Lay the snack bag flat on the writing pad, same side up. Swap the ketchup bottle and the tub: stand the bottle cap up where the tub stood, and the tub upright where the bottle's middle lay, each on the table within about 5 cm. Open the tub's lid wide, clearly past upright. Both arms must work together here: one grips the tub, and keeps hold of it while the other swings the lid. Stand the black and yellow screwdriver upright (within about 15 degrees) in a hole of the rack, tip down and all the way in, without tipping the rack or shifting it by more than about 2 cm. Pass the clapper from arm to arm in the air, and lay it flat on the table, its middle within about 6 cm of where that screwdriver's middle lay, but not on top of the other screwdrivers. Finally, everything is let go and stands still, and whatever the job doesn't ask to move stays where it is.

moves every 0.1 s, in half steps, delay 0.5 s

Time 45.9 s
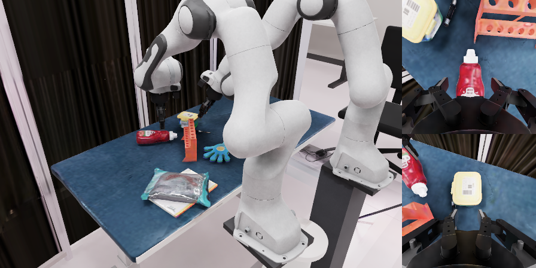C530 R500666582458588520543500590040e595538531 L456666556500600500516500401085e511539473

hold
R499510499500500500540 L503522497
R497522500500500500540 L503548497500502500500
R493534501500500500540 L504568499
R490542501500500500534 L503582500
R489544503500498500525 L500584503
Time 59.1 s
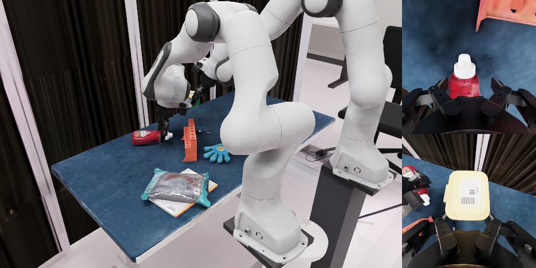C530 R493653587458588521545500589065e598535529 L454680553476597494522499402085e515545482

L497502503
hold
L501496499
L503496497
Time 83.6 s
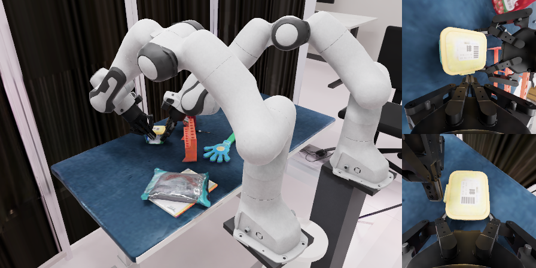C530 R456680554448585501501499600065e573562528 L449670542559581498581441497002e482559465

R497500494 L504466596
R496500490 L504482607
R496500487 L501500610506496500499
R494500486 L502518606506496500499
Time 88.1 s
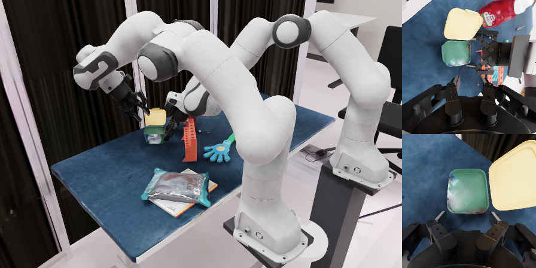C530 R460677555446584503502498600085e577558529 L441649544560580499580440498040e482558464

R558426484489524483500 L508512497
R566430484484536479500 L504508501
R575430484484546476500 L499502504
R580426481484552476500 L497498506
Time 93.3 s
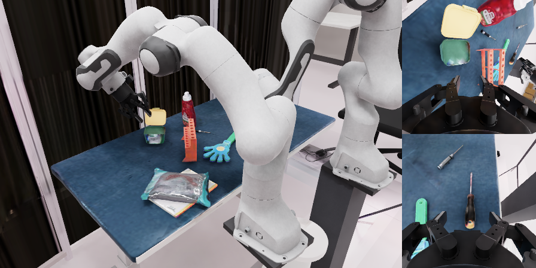C530 R560667535539581545575500434085e610523500 L442650542560580499580440497040e483556464

hold
hold
hold
hold
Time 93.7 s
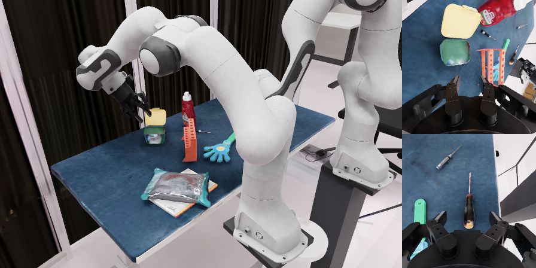C530 R561668534539580545575501433085e610523500 L442650542560580499580440497040e483556464

hold
hold
R506514503499500499467
R510532507499500499467
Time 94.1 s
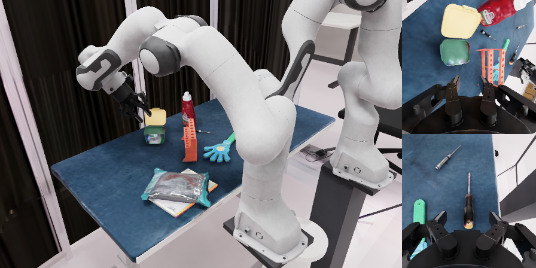C530 R561668534540580544574500433085e610523500 L442650542560580499580440497040e483556464

R509532508499500499470
R507542510499498499479
R504546510500498500487
R503548511
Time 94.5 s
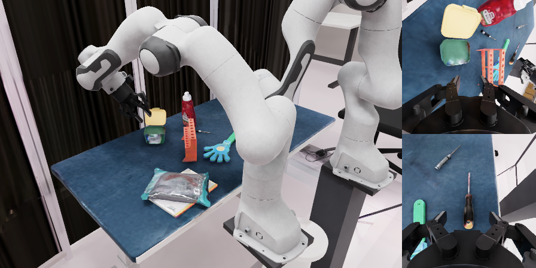C530 R561668534540581544574500433082e610523500 L442650542560580499580440497040e483556464

R502538513
R499536513
R497532511
R496532510
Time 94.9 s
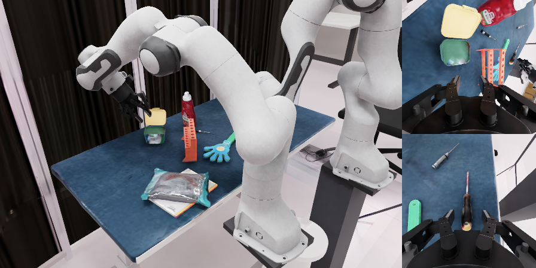C530 R563672534540581543574499433052e607524499 L442650542560580499580440497040e483556464

R494532509
R494534509
R494534509
R493528507
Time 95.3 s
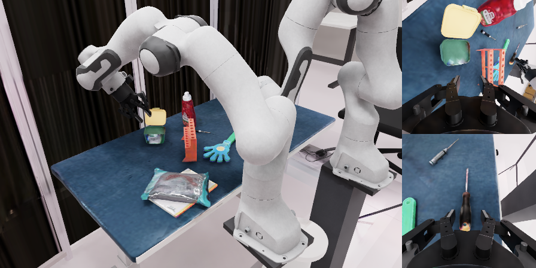C530 R564675535540581543575499433052e605526498 L442650542560580499580440497040e483556464

R492522509
R490518507
R490514507
R489514506
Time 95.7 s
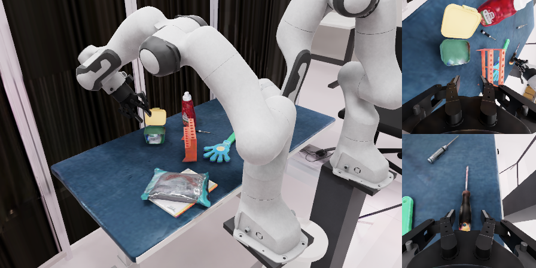C530 R564678535540581544575499433052e602527497 L442650542560580499580440497040e483556464

R489514506
R489512506
R493510504
R494506503
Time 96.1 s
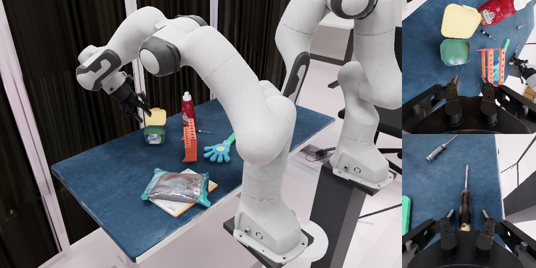C530 R564679535540581544575499433052e601528497 L442650542560580499580440497040e483556464

R497502500
hold
hold
hold
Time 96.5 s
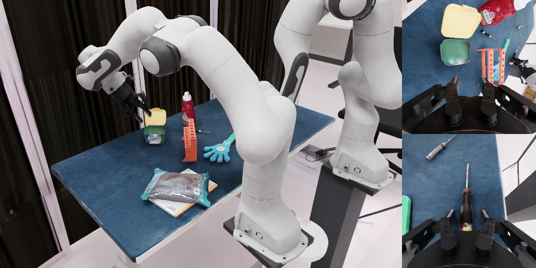C530 R563680536540581543574500433052e600529497 L442650542560580499580440497040e483556464

R501496501
R501496501
R501496501
R501496501
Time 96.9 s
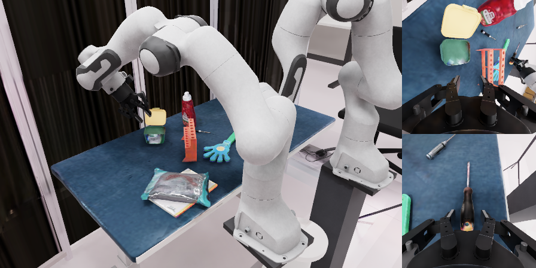C530 R563681536540581544574500433052e599529497 L442650542560580499580440497040e483556464

R501496501
hold
R501496501500500500460
R501496501500500500460
R501496501500502500460
R501496501500502500460
R501498501500500500469
R503498500499500499474
R503498500499500499474
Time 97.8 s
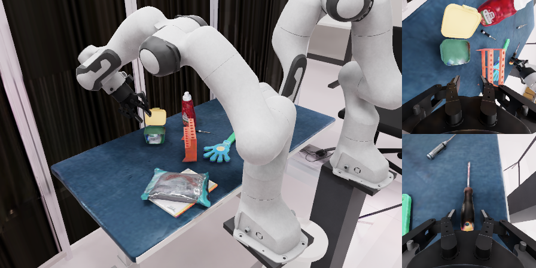C530 R563681536540581544574500433040e599529497 L442650542560580499580440497040e483556464

R503498500499500499474
hold
hold
hold
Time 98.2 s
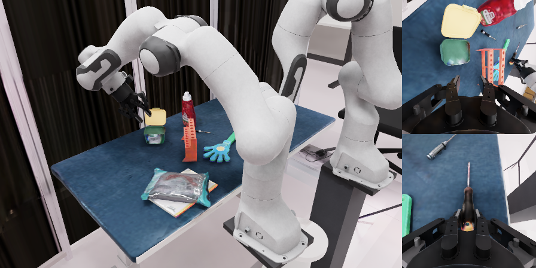C530 R563680536540581544574500433026e600528497 L442650542560580499580440497040e483556464

hold
R501460499
R501424499
R491386497490498501490
R482362493480494506490
R470352490465492507490
R466350489455490509490
R453366488448488510490
R442380488445486510490
R431398485446484512490
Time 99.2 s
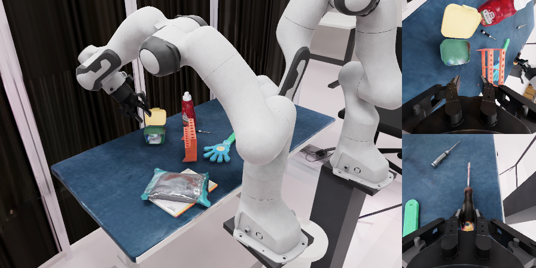C530 R561666537540582542575497434026e612523502 L442650542560580499580440497040e483556464

R422412485448484510490
R414424485451484510490
R408432488451482510490
R404436489452482512490
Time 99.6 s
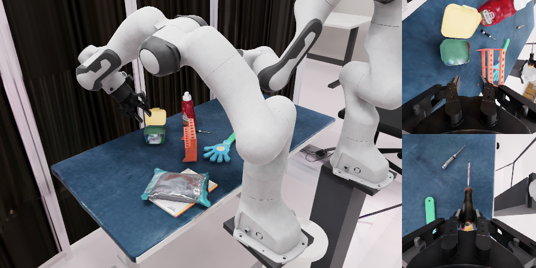C530 R554646536533592522579486441026e628518508 L442650542560580499580440497040e483556464

R398440492452482512490
R394446494453482513490
R390450495453482513490
R387454495455482514490
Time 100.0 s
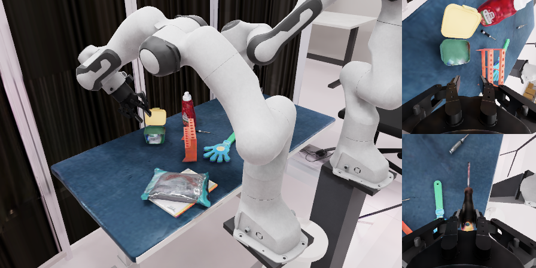C530 R545634534526596502584478451026e633518511 L442650542560580499580440497040e483556464

R385458497456482516490
R383460497456482516490
R383460497458482517490
R381462498458482520490
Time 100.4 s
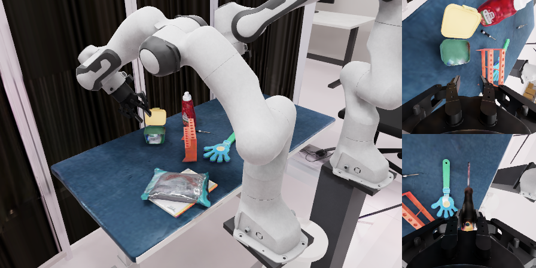C530 R534623532518596479590475464026e628518511 L442650542560580499580440497040e483556464

R381466498458482520490
R408482499470486516490
R407488498470486516490
R404488492468486519490
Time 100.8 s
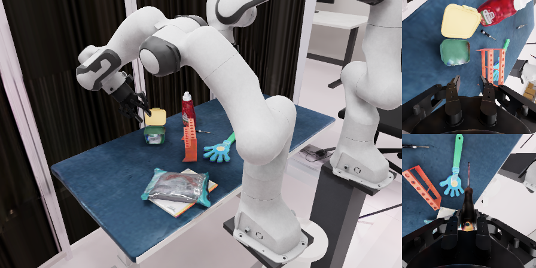C530 R519613530510589455595478479026e617521510 L442650542560580499580440497040e483556464

R419492491475488514490
R418500495473488516490
R419508494473490516490
R422510491473490516490
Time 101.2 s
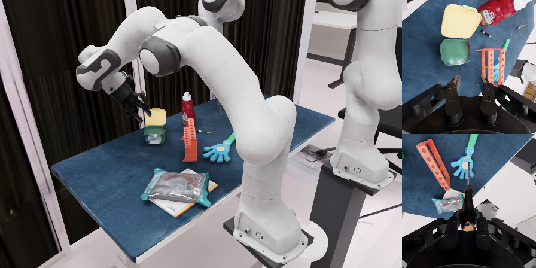C530 R509607531505582442598485487026e607525511 L442650542560580499580440497040e483556464

R433526493480492511490
R448536493484492507490
R458542492489494506490
R465540490490494504490
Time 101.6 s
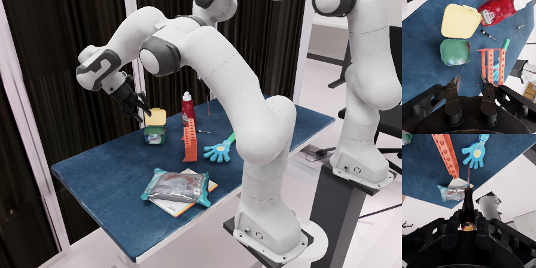C530 R500603530500572430600493493026e599530514 L442650542560580499580440497040e483556464

R467536490492496503490
R469532492492496503490
R469530492493498504490
R469530492493498504490
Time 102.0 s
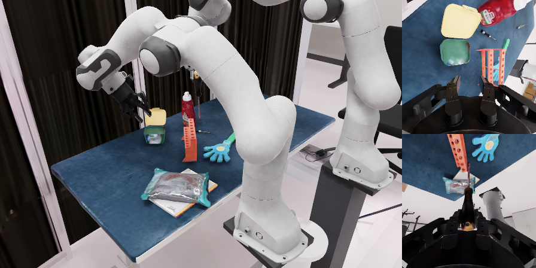C530 R495606530499567426600497495026e594534516 L442650542560580499580440497040e483556464

R472526492494498503490
R473522493
R474520492
R474518492
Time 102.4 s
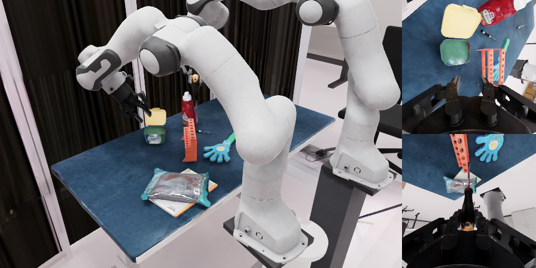C530 R494609530498565424600499497026e592535517 L442650542560580499580440497040e483556464

R474516492
R476516493
R480516494
R486514497
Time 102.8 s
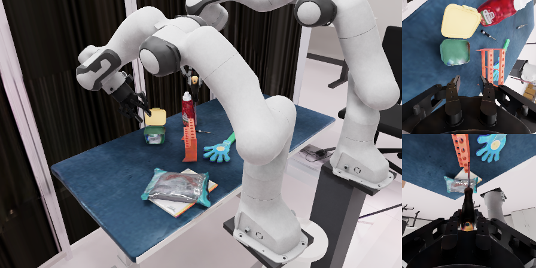C530 R493610530498564423600499497026e591536518 L442650542560580499580440497040e483556464

R493508499
hold
R501494501
R503492500
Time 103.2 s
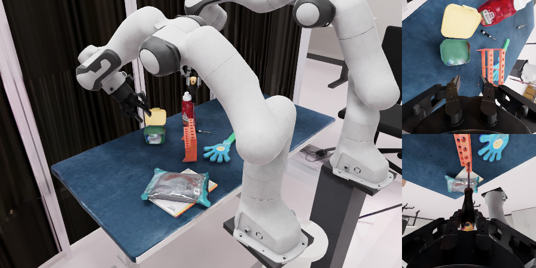C530 R491611529498563423600500497026e590537518 L442650542560580499580440497040e483556464

R504494499
R504496499
R503498497
R503498497
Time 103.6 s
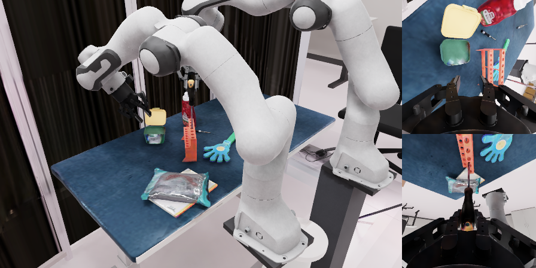C530 R490613529498563423600500498026e588539518 L442650542560580499580440497040e483556464

R503498497
R503498497
R503498497
R503504497
R501510499
R501516499
R501522499
R500528500
R500526503
R499522504
R496518504
R496516504
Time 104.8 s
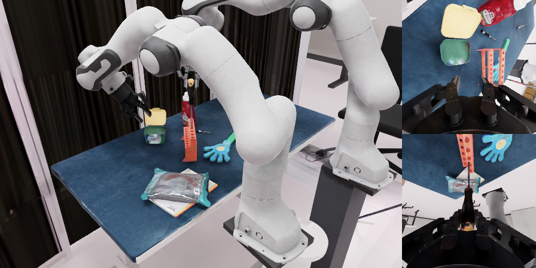C530 R490613529499563422600500498026e588539519 L442650542560580499580440497040e483556464

R496516504
R494516506
R494514506
R496512504
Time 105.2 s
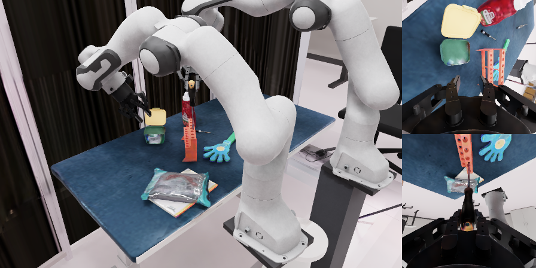C530 R491614528499563422600499498026e588539519 L442650542560580499580440497040e483556464

R497506503
hold
hold
hold
hold
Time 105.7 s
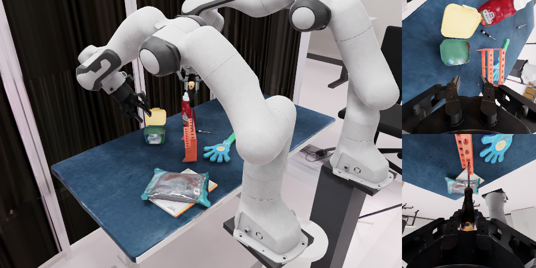C530 R490616529499563422600499498026e587540519 L442650542560580499580440497040e483556464

R501512499
R501528499
R501550499
R501566499
R501576499
R501580499
R501574499
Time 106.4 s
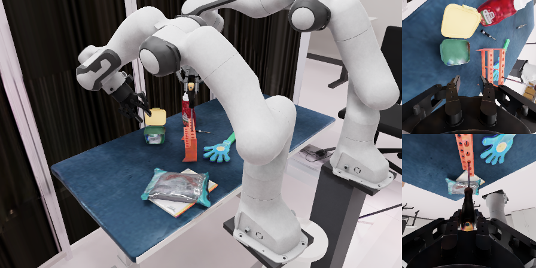C530 R490617529498563423600500497026e587540519 L442650542560580499580440497040e483556464

R500562500
R500550500
R499530501
R499524501
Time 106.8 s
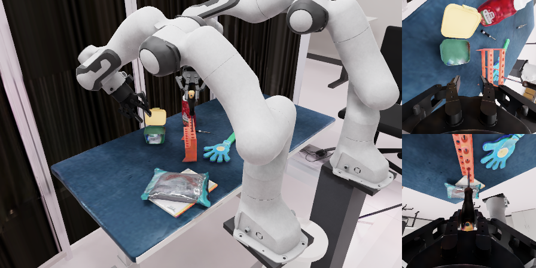C530 R490627529498564423600500498026e585542519 L442650542560580499580440497040e483556464

R497520500
R497520500
R499522499
R499522499
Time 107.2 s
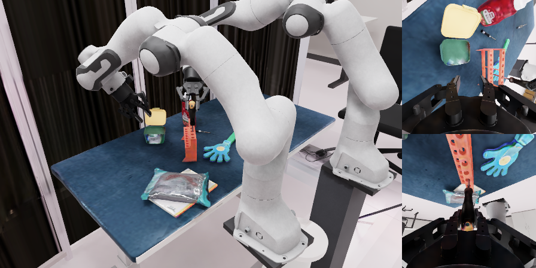C530 R491636529499563423600499498026e583545520 L442650542560580499580440497040e483556464

R500524500
R500522500
R500516500
R500508500
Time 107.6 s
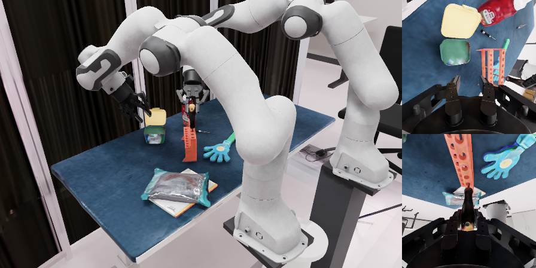C530 R490639529498563423600500498026e582546520 L442650542560580499580440497040e483556464

R497504500
hold
hold
hold
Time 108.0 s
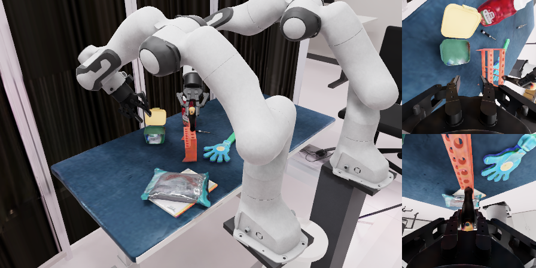C530 R491642529498563423600499498026e581547520 L442650542560580499580440497040e483556464

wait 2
R500502500500500500532
R500502500500500500532
R500502500500500500532
R500500500501500499524
R501500501501500499516
R501500501501500499508
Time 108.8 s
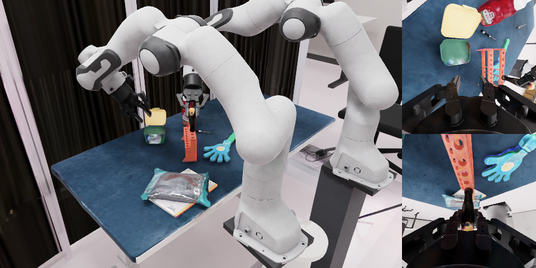C530 R490642529498563422600500497026e581547520 L442650542560580499580440497040e483556464

hold
hold
hold
hold
